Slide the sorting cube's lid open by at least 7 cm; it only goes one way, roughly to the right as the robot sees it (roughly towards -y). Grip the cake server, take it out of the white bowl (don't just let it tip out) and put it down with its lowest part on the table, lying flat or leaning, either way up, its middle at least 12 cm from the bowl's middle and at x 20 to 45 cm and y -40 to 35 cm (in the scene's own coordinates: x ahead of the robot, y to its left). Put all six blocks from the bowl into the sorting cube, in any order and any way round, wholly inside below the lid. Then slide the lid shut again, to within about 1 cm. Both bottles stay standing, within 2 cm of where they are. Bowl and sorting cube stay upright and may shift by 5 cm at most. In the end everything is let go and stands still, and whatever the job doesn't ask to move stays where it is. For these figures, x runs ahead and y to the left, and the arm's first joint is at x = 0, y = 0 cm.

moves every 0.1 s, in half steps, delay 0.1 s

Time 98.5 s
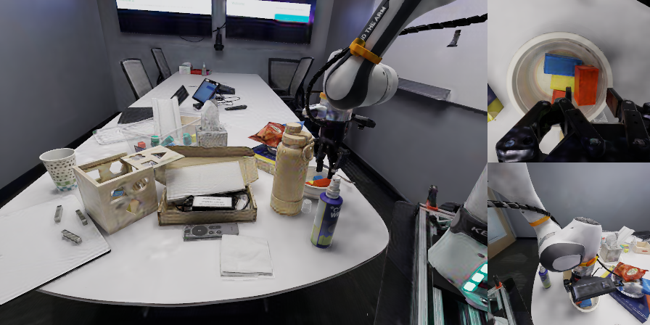C526 R569590417503600494538493408046e607436356

R488532512
R488530512
R488530512
R486530510
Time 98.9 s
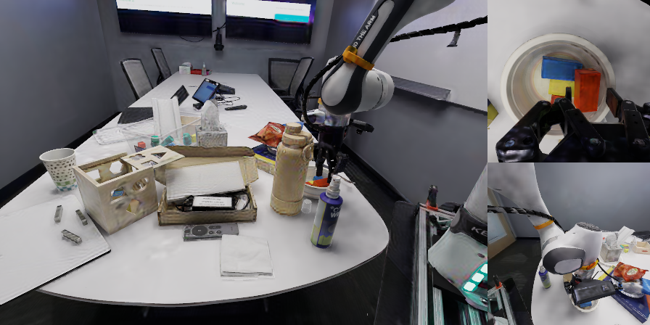C526 R569593417504600493538492408046e604437359

R489526504
R492522499
R492516499
R490514500
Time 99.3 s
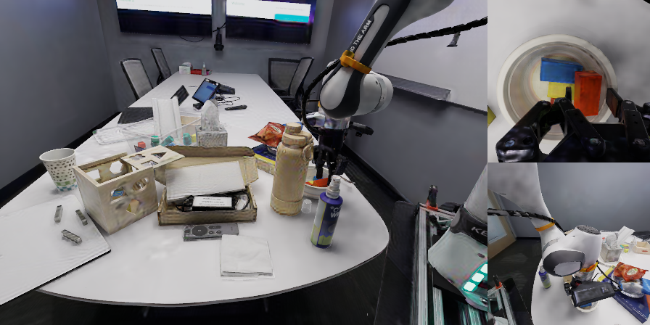C526 R570595417504600492538491408046e602438360

R490512500
R490512500
R490512500
R490512500
R492512501
R496510501
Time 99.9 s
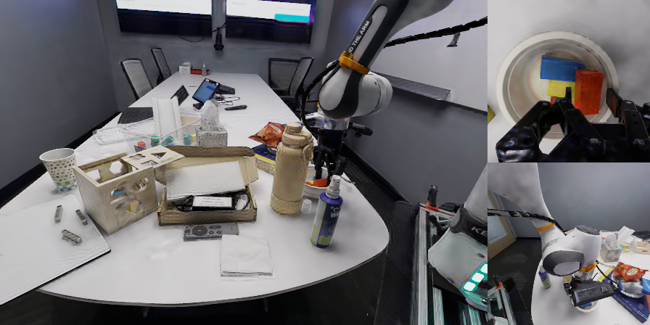C526 R569595416503600493539492408046e602438360

R499506504
R501502504
R501500506
R501498506
